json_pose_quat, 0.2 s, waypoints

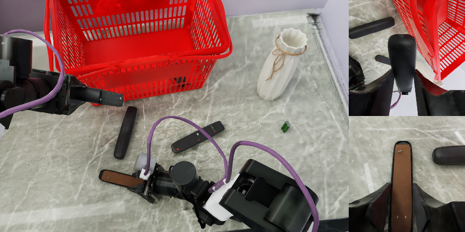R 241 111 18, 25 93 -26, 97 -26 0, 35. L 376 211 258, 54 -14 -83, 81 -17 56, 32. Camera 14 0 870, 44 0 -90, -1 -100 0
{"right": {"position": [0.241, 0.111, 0.018], "rotation": [0.370, -0.628, -0.483, -0.484], "gripper": 0.035}, "left": {"position": [0.376, 0.211, 0.258], "rotation": [0.235, 0.746, 0.599, 0.174], "gripper": 0.032}}

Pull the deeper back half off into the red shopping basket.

{"right": {"position": [0.241, 0.109, 0.018], "rotation": [0.371, -0.624, -0.486, -0.487], "gripper": 0.000}, "left": {"position": [0.420, 0.210, 0.286], "rotation": [0.295, 0.722, 0.581, 0.233], "gripper": 0.000}}
